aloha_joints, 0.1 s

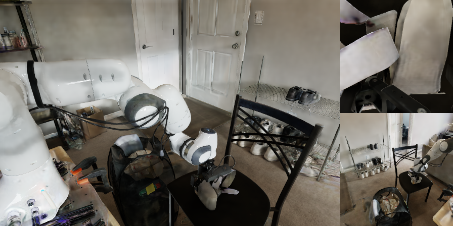R joints -16 91 7 -64 -16 153 -75, 631 -109 -243, -1 0 -100, -96 27 1, 88. Camera 8 -570 567, 59 67 -44, 74 -67 -3
[-0.283, 1.585, 0.124, -1.110, -0.279, 2.670, -1.313, 0.99]

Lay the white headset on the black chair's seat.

[-0.283, 1.577, 0.118, -1.123, -0.281, 2.681, -1.309, 1.00]
